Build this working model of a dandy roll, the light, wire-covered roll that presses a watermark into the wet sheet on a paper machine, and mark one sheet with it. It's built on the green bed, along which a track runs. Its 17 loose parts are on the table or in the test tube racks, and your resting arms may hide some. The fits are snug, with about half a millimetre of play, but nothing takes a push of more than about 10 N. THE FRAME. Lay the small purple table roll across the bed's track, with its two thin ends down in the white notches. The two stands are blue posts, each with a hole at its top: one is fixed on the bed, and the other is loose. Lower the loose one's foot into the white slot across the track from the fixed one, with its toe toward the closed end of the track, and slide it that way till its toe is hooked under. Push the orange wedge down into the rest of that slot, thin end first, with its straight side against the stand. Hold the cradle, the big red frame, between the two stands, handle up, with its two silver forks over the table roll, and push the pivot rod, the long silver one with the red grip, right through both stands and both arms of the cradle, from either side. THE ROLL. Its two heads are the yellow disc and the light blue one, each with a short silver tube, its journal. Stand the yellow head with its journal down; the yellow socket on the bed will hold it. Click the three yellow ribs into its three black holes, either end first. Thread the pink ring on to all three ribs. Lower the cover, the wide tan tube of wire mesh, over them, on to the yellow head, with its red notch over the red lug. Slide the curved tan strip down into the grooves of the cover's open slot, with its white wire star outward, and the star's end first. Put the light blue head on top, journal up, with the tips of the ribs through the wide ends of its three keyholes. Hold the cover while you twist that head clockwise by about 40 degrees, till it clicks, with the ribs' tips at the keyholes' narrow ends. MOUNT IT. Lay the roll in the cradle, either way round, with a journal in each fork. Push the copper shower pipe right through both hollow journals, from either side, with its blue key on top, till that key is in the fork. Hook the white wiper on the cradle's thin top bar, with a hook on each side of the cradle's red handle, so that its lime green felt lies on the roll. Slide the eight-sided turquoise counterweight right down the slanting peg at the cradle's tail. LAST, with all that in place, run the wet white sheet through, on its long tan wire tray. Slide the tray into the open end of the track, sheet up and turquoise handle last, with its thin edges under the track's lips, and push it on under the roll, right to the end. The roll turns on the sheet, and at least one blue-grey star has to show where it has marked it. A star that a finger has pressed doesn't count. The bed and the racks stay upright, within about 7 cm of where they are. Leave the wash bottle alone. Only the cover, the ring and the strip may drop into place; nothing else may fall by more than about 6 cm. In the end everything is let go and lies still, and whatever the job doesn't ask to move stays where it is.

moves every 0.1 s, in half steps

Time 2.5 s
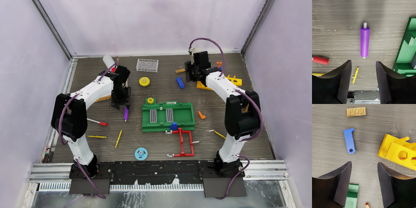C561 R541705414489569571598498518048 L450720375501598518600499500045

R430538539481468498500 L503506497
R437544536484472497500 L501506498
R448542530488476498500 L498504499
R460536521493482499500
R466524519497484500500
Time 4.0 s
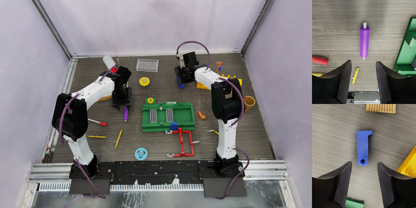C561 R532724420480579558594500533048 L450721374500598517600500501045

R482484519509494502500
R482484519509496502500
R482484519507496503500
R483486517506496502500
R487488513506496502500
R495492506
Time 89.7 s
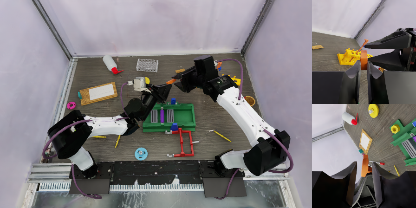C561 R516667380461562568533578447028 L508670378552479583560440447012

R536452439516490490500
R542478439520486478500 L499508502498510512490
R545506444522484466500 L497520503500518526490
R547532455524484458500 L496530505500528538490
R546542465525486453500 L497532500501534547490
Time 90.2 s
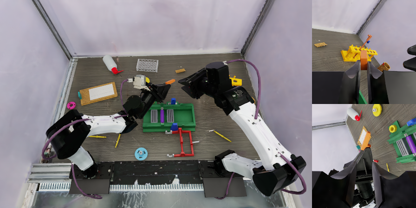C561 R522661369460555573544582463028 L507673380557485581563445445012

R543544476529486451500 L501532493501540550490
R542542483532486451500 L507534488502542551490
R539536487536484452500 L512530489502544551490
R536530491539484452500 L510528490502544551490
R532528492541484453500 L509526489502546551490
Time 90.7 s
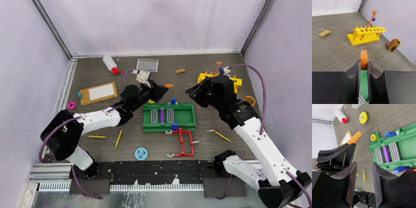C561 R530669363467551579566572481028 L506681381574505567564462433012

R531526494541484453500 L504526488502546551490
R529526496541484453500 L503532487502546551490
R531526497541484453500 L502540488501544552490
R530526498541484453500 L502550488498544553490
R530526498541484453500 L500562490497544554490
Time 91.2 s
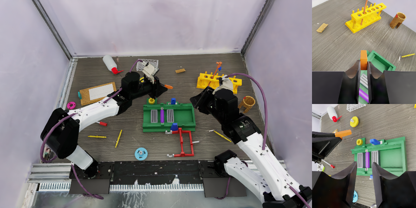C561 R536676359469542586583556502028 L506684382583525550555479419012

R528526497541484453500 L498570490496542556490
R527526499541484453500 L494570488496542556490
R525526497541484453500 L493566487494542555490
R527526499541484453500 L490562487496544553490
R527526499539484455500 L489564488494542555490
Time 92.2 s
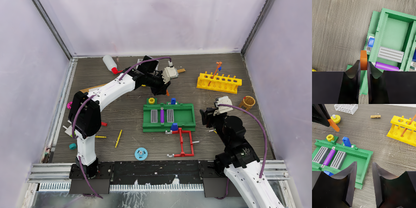C561 R547688354469519593595505531028 L507702387569571518523503403012

R492498507510490488500 L496566473492538551490
R491498505506492492500 L497562469492534545490
R491500505504494495500 L494554467493528538490
R493502505504496495500 L491540472493522531490
R495502506 L493528477492516522490
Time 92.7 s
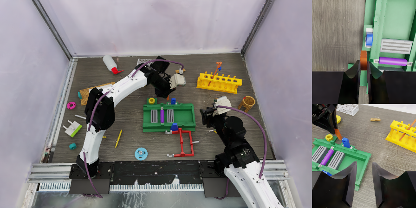C561 R547688354467517593594500534028 L508711386554584507507504400012

R496504505 L499522479493512515490
R496502502 L505520478494510511490
L508522478494508511490
L512520479495508509490
L511516480494508508490
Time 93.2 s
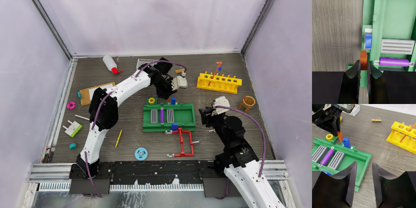C561 R546688355465517592594499535028 L509714386551586506504504400012

L505512481495506506490
L501506483495506506490
L501504483495506506490
L501504483493506505490
L501504483495506503490
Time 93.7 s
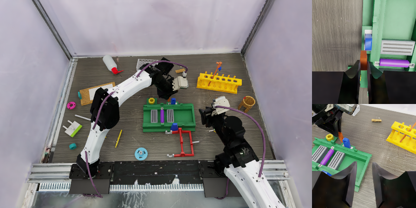C561 R546688355465517592594499535028 L510714386550586505503504400012

L499508482495504503490
L498508483495504503490
L499506489
L498504493
hold
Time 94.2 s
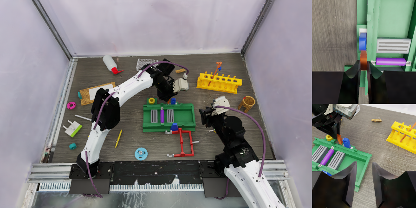C561 R546688355465517592594499535028 L509715384548588502501502400012

hold
L503498503
L503496503
L503498503
L503498503
L503498503
L502498504
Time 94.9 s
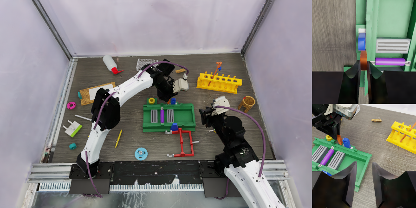C561 R546688355465517592594499535028 L510715383548587502501502400012

L502498504
L502498504
L500498503
L500498503
L500498503
L500498503
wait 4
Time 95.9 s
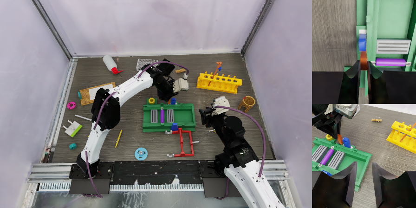C561 R546688354465517592594499535028 L510715384549587502501502400012

hold
L503502503501502498490
L507504503503504500490
L506504502
L504504501
L504504501
L504504501
L504504501
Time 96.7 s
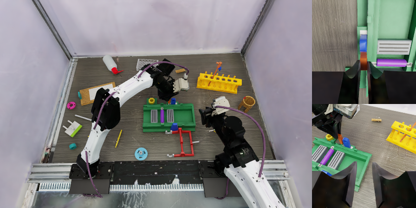C561 R546688354466517592594499535028 L510715384549587503500503400012

L504504501
hold
hold
hold
hold
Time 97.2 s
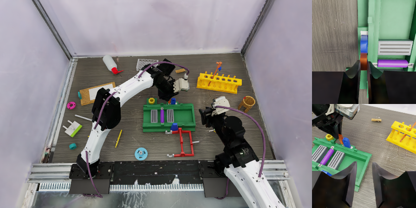C561 R546688354466517592594499535028 L511715385549587503499503400012

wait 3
L501510498
L503518500497502503490
L503526500
L500530500496502505490
L498528496496500505490
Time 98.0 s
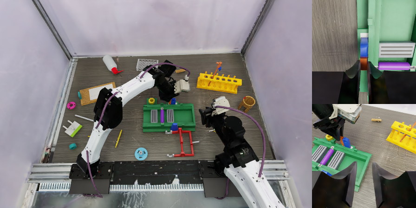C561 R546688354466517592594499535028 L511718385548587501499502400012

L500520497
L501520498497500503490
L501522498
L498522499
L497516500
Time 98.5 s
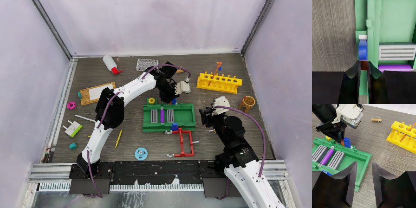C561 R546688354466517592594499535028 L512721384548588500498501400012

L497508500
L496506502
L496506502
L497506500
L497506500
L497506500
L497506500
L497506500
L497506500
L497506500
L497504500
hold
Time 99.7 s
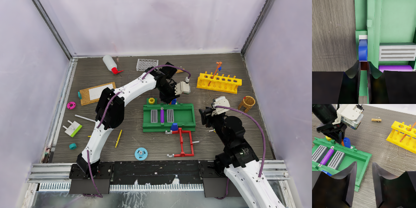C561 R546688354466517592594499535028 L512722384548588500498501400012

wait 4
L497502500499500502508
hold
hold
hold
L497494500
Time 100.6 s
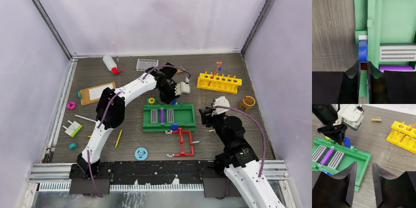C561 R546688354466517592594499535028 L512723384547588500498501400012

L496502499
L495508496497500503500
L495514496
L493520497
L491524495
L492530494496500505500
L492530494496500505500
L492526494
L494524495
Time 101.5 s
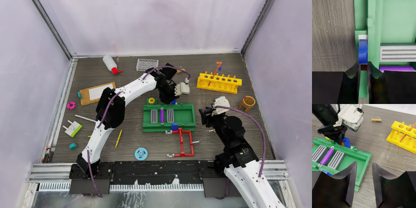C561 R546688354466517592594499535028 L512724384547588500498501400012

L494522495
L495522493
L495522493
L495520493
L495518493
L495514493
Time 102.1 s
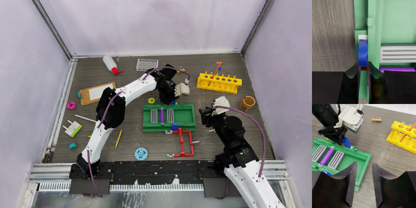C561 R546688354466517592594499535028 L511725384547589500498501400012

L495514493
L495512493
L495512493
L497506497
L498500499500500500500
L498500499500500500514
L498500499499500502507
hold
L498500493
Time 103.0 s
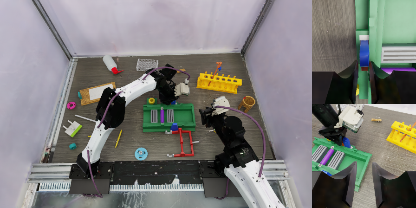C561 R546688354466517592594499535028 L512725385547588500498501400020

L498500496
L498500496
L498500496
L498500496
L498500496
L498500496
L498500496
L498500496
L498500496
L498500496
L498500496
L490480497498496499500
L483458496498490499500
L469434500500486497500
L458412502501482496500
L441400522502474494500
L431392544506466489500
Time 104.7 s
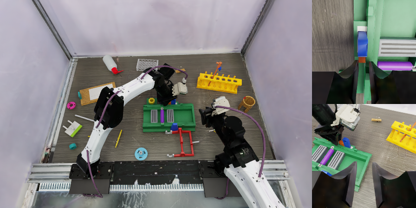C561 R546688354466517592594499535028 L507724384545589499504497400019

L437388562511464486500
L426400572511458486529
L421414578513456487529
L437422565513462487522
L446420567517462483500
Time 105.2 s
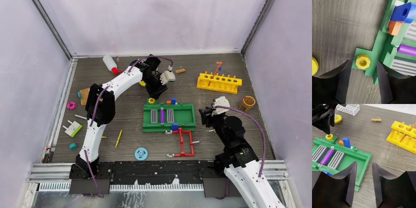C561 R546688354466517592594499535028 L493720395545589509527496404048

L451414573521462481500
L458412571522464479500
L453412580525462479500
L446416585526460477500
L452418575525464479500
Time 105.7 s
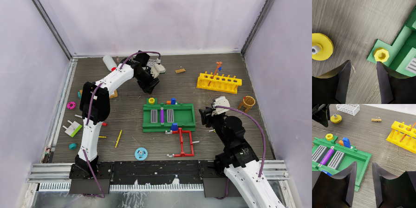C561 R546688354466517592594499535028 L483720405545587519546496411048

L449422579526462480500
L453422580528462481500
L457422576528464481500
L462424572528468481500
L469424567528472481500
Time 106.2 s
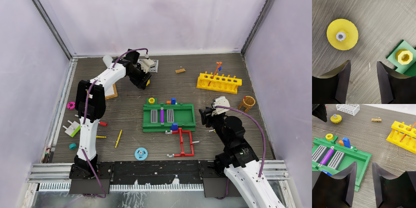C561 R546688354466517592594499535028 L473723414543585530562496422048

L478426562527478483500
L484426554527482486500
L491426546526486487500
L494432542524488489500
L497436539522488489500
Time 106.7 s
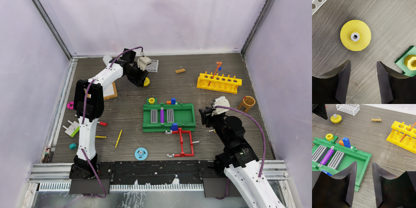C561 R546688354466517592594499535028 L470723418543583536568497426048

L497440542522490489500
L497444542520490491500
L494450542520490491500
L495452537518490491500
L496452533518492491500
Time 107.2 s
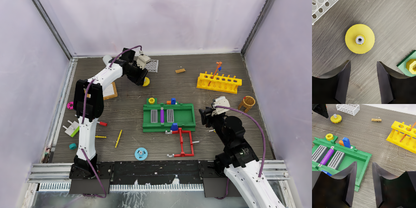C561 R546688354466517592594499535028 L470722421543581540570498428048

L497454529516494493500
L497456529515494494500
L497456526515494494500
L497456526515494494500
L498456524513494493500
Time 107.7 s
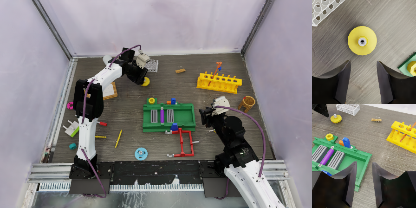C561 R546688354466517592594499535028 L470722422543580542571499429048

L498460519512496494500
L500462513508498496500
L502466507507500498500
L503468503507500498500
L503470503507500498500
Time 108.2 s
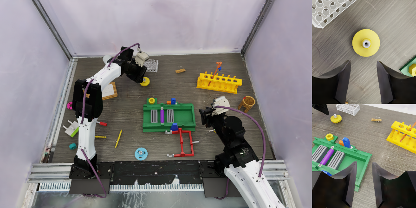C561 R546688354466517592594499535028 L469719424544578545572500431048

L503478503
L504492501
L503508500
L501514498
L501514498
L500514497
L500514497
L500514497
L500514497
L500512497
L498512499
L498512499
L498512499
L501512498
L509528502496502502500
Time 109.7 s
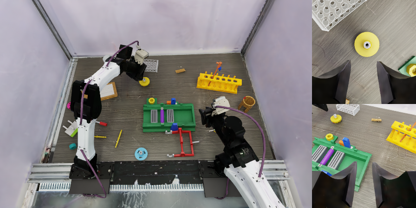C561 R546688354466517592594499535028 L469715425544576548572501431048

L518544507
L524556512
L527552514496502502500
L530528514
L530512517
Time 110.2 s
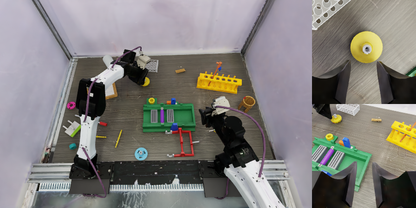C561 R546688354466517592594499535028 L471727425542580543572499431048

L529500518507502498500
L525500520507500498500
L523498516505500497500
L521500515
L523500513
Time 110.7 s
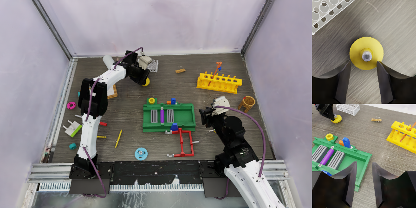C561 R546688354466517592594499535028 L472730427542579544573499431048

L524500515
L524502515
L524504512
L519502508
L517502504
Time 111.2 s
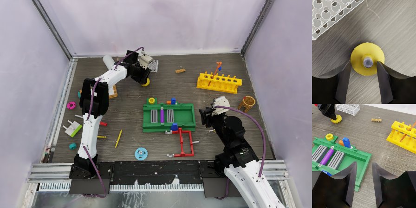C561 R546688354466517592594499535028 L474730429543578545573500431048

L516504500
L514504501
L516504500
L513502500
L510504498
L505504497
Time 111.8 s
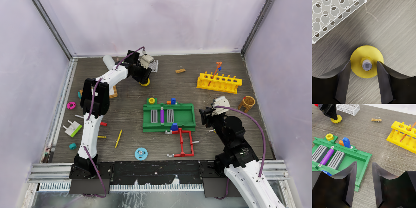C561 R546688354466517592594499535028 L475730430544577546572500431048

L504504495
L502504494
L501504496
L501504496
L501504496
L501504496
L501504496
L501504496
L501504496
L500504497
L500504497
L500504497
L498504496
L498502496
L498504496
L498502496
L498502496
L498502496499502502462
L498502496499502502462
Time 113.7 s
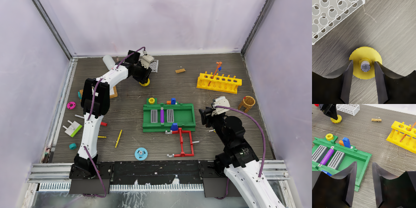C561 R546688354466517592594499535028 L476730429544577546572500430031

L497504497499500502472
L493504499499500502488
L493504499499500502488
L493504499499500502488
L494504498
L496502499
L496504499
L496502499
L496502499
L496502499
L496502499
L496502499
L496502499
L496502499
L498502499
hold
R488494506491494514540 L500478500503500500490
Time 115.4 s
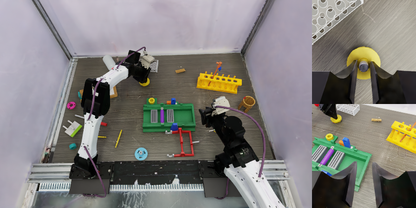C561 R546688354465517592594499535033 L476730429544577545572500430023

R473486511486490527540 L500456500507500498490
R462480515480484538540 L503428490502496488490
R455464518480482543521 L508402478496494479490
R457452512490482541517 L509392476496494476490
R453444511492480542507 L519374467491492464490
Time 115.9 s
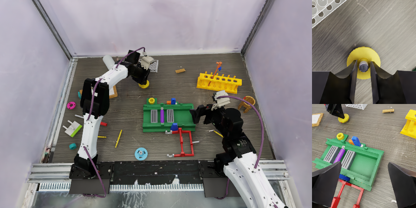C561 R542690357458524587590520538087 L476730424544581538572493431024

R447444511491480546500 L527354470494488454490
R458450510494484536500 L529356487502490456490
R456450513491484539500 L530348486502488450490
R456446513489482542500 L535350482500488446490
R451440519487480548500 L538352469494486441490
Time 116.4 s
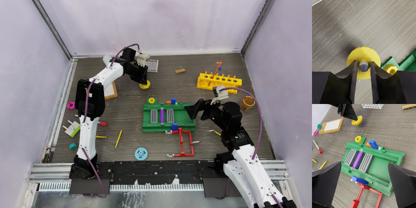C561 R535686359446523581580543541087 L477720417555577531575471440023

R446440523484480551500 L539350465494486438490
R457448514491484539500 L535360482503490448490
R457442512493482541500 L537356486504490447490
R456438516492482542500 L540354489504490444490
R448432520488480550500 L539352477501488439490
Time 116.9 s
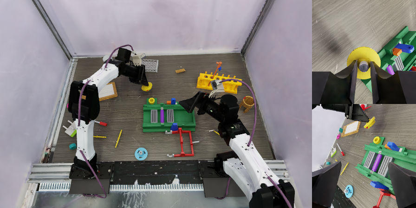C561 R527683362434519573564566540087 L480713408567569525572447454023

R444434524486480553500 L538346472499486435490
R459444516491484539500 L536356488510490446490
R457440514493484541500 L537352489511490445490
R450430514494482542500 L537352486510490444490
R440432521489478548500 L535354472504490438490
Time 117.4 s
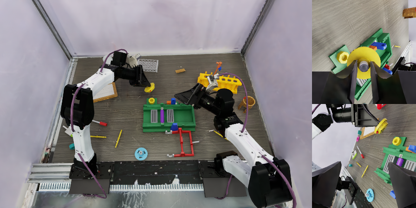C561 R519680367426512566543584533087 L484705400578557525562428470023

R434436524484478551500 L535346466500488436490
R453440516493484541500 L531354484510492446490
R449432518496484540500 L529352483511492445490
R446428523498484540500 L530350478511492442490
R440434529497486536500 L529352461504492438490
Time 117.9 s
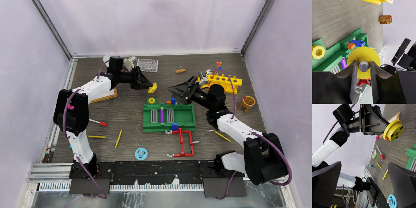C561 R509676371419502559520595524087 L487697394586543527547413488023

R458448520500490526500 L525360472512496448490
R465450518504494521500 L525352472513496446490
R480452512509496515500 L524364480521500458490
R484460513507498511500 L524368468517498454490
R494472511505500507500 L526368462517500454490
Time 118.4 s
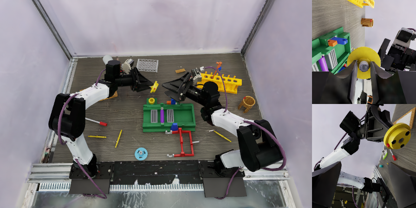C561 R504673373416497555511597522087 L489691391590530531531405501023

R498474509506500505500 L524368458517498454490
R498474509507500503500 L522374466520500462490
R498476509507500503500 L517374473523500465490
R498480506506500502500 L515378476525500466490
R500490503 L511388473524498468490
